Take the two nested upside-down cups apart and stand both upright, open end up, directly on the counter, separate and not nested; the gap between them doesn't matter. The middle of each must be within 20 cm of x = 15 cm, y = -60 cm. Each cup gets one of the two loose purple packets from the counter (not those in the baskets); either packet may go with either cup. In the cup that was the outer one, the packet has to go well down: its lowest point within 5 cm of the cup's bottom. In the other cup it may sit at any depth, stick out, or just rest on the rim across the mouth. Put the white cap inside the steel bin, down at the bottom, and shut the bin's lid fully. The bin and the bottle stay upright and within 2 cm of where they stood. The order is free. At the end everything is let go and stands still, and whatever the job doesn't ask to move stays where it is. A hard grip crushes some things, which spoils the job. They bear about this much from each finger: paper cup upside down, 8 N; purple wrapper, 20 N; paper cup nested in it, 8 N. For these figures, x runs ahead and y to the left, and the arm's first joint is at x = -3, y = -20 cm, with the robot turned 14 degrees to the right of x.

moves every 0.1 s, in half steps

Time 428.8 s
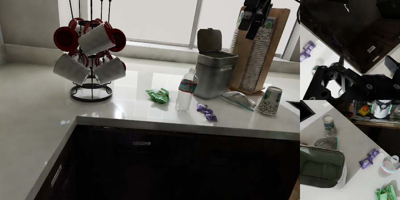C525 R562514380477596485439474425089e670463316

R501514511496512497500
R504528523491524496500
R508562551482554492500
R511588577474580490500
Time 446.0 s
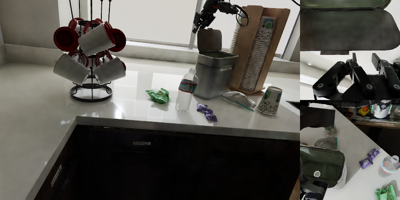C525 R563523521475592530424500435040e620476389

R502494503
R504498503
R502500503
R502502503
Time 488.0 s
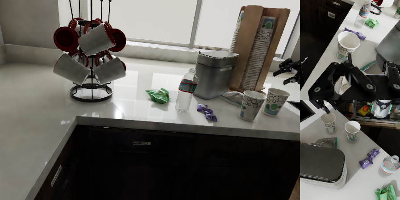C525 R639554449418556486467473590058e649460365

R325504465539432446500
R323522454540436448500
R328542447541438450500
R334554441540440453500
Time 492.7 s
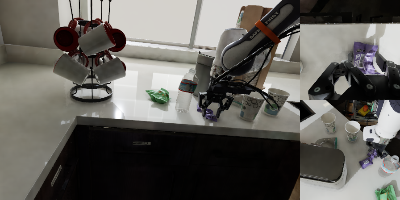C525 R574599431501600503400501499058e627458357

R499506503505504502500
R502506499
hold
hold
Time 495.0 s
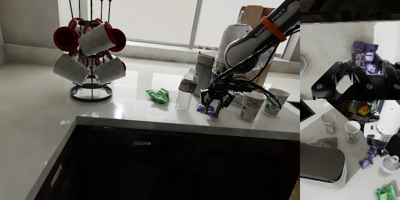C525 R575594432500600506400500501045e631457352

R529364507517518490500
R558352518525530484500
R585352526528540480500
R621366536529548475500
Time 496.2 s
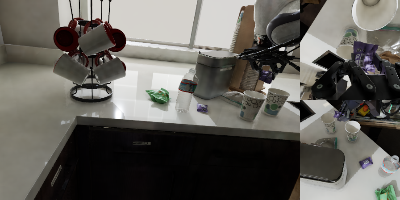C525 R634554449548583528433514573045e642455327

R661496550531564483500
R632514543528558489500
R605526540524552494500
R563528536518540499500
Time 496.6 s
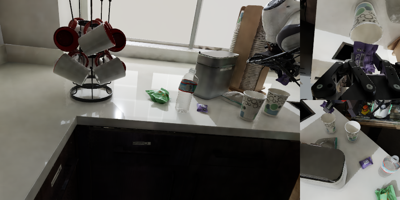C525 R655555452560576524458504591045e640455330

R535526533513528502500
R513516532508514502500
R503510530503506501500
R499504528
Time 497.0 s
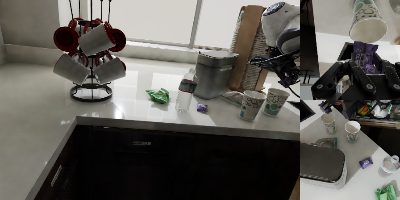C525 R658557453562575522467500594045e639454334

R498502526
R497502524
R497504524
R498504522
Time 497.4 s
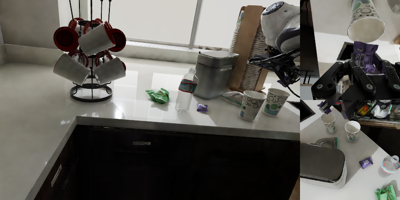C525 R658557455562575522467500594045e639454335

R500506516
R499504510
R500502504
hold
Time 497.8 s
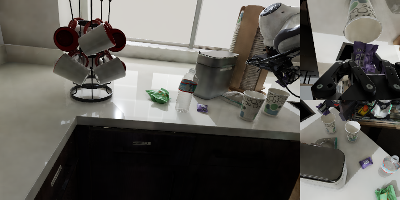C525 R658558457562576521467501594045e639454338

R499496498
R498496497
R498496497
R500496496
R500496496
R502496495
R500496496
R500498496
R500498496
R502500495
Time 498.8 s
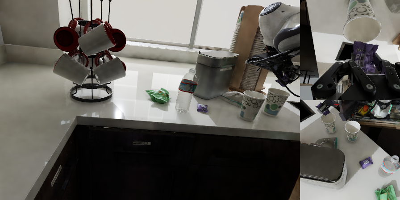C525 R658557457562575522467500594045e639454338

R502502495
R502504495
R500504496
R500502496
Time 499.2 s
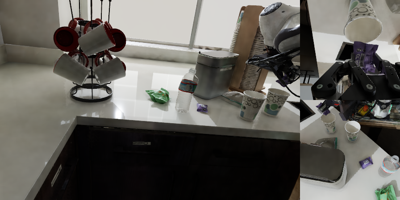C525 R658558457562575522467500594045e639454337

hold
hold
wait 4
R498510501
R498520501
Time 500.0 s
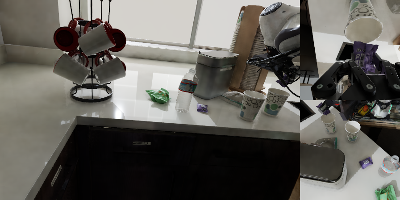C525 R658558456562576522466500594045e639454337

R498540501
R501556502
R500564504
R502566508
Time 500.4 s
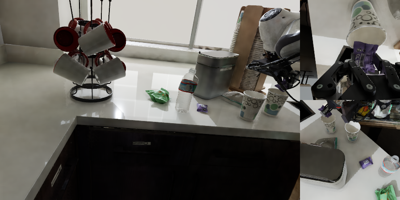C525 R658564455561576522465501594045e639454339

R501554511
R500540512
R500526512504504500500
R500516512504504500500
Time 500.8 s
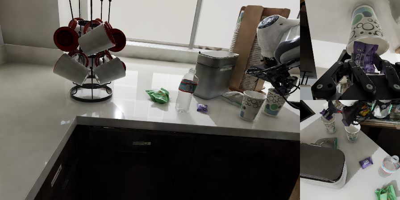C525 R658569455561576522465502594045e639454342

R501510511504504500500
R501508511503504498500
R501508511
R501508511
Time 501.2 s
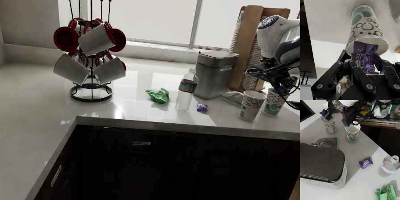C525 R658569455561576522465501594045e639454342

R500508509
R499506507
R498502508
R499500507
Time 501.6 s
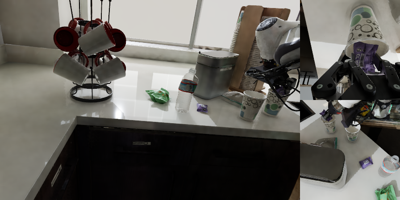C525 R658570456562576522466500594045e639455344

R498498505
R499498503
hold
hold
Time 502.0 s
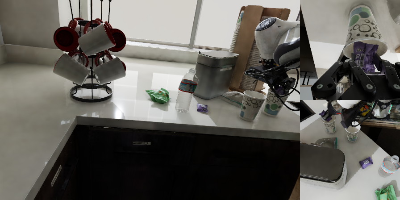C525 R658570457562576522466500594045e639455345

hold
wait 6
R501498497500500500513
R501498497500500500513
R501498497500500500511
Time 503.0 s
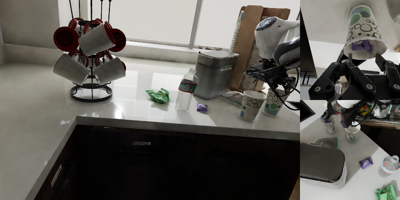C525 R658570457562575523466500594057e639455345

R500502496
R500502496
R500502496
R500502496
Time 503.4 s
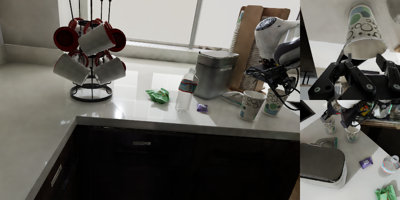C525 R658570457562575523466500594058e639455345

R500502496
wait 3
R501488497
R501476497
R496452497
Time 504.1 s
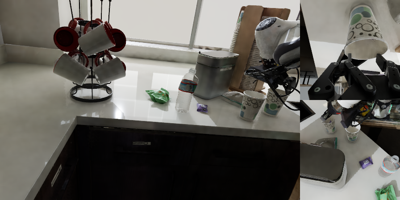C525 R658569456562575522467500594058e639455344

R495428498497496502500
R474424498490486503500
R457428497485478506500
R418454493476468514500
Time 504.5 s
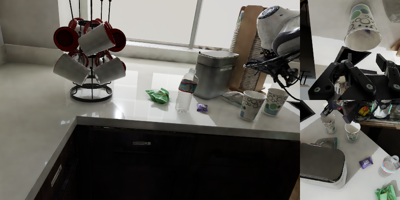C525 R653561455559578522461503592058e639454338

R388476489470462519500
R358498487463458528500
R342512487458456532500
R336522488458456535500
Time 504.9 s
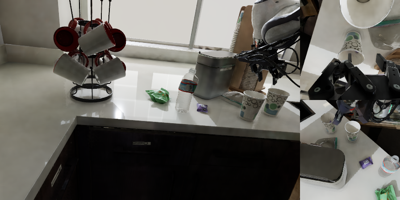C525 R632561451543589518443511581058e639454336

R333528492457456538500
R332538498456456540500
R331544500456458540500
R333552504454458541500
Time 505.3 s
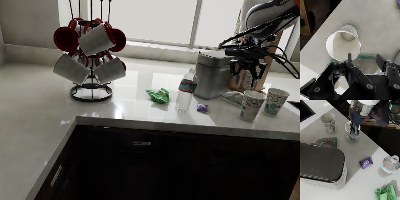C525 R606566446520598505424512564058e638455342

R334556506454458541500
R340564509454456541500
R345570513454454541500
R372572516458454535500
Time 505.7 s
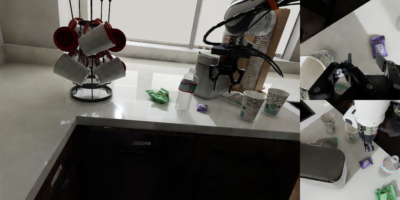C525 R582575443500599485410507544058e632457356

R393574521462454530500
R427560525471464523500
R451546527479472516500
R473526526488482511500
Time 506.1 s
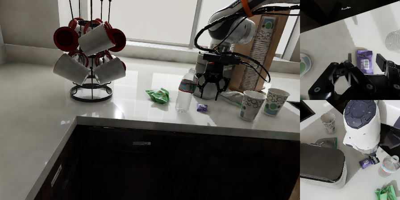C525 R571585442494595470404502526058e625462369

R486508524493490508500
R491498521496496505500
R495494519
R496494518
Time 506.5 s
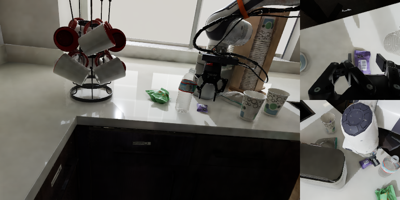C525 R570586443494595468403501523058e624464372

R497498520
R498500517
R501502513
R499504507
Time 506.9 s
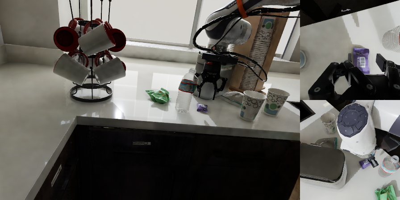C525 R570585445493594468403500523058e624464373

hold
hold
R498498497
R501496497
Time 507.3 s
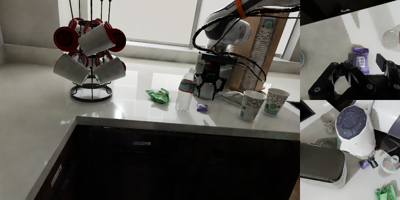C525 R569586446493594467403500523058e624465374

R503496498
R503496498
R503498498
R503498498
R503498498
R503498498
R503504496
R501512497500504500500
R499532494498506501500
R500552491498510501500
R499568489498508501500
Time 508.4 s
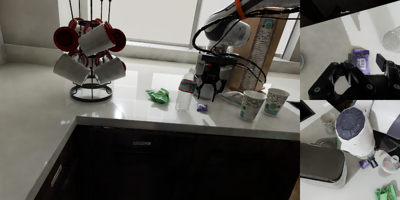C525 R569588444491594466403500525058e624465374

R496580493502508499500
R495574496503506501500
R494562497504504500500
R493546499
